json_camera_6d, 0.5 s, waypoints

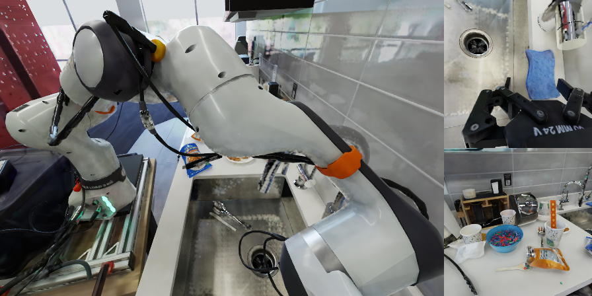R 260 328 420, 33 40 86, 93 -29 -23, 88. Camera 715, -4 -83 -55
{"arm": {"position": [0.260, 0.328, 0.420], "rotation": [-0.158, -0.871, 0.465, 0.929, -0.291, -0.229], "gripper": 0.088}}

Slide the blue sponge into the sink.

{"arm": {"position": [0.284, 0.330, 0.420], "rotation": [-0.142, -0.865, 0.481, 0.946, -0.262, -0.192], "gripper": 0.088}}
